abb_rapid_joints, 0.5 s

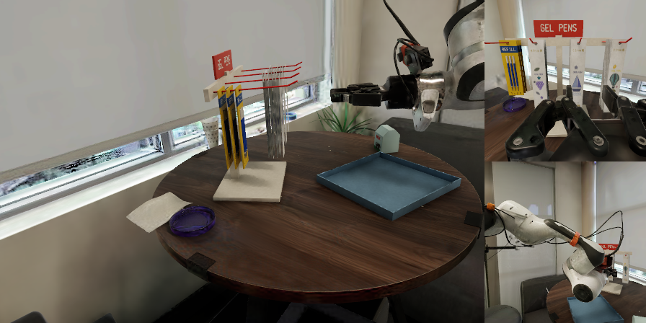R joints -12 4 -8 -125 116 118 44, 688 -60 209, 84 54 0, 54 -84 -1, 47. Camera 302 626 386, 67 -63 -39, -71 -70 -9
MoveAbsJ [-11.7,4.3,-8.1,-125.5,116.5,117.6,44.1], vmax, fine, tool0;
g_MoveTo 47.2;

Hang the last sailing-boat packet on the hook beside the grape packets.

MoveAbsJ [-11.5,4.2,-8.6,-125.5,115.6,117.4,44.5], vmax, fine, tool0;
g_MoveTo 46.9;
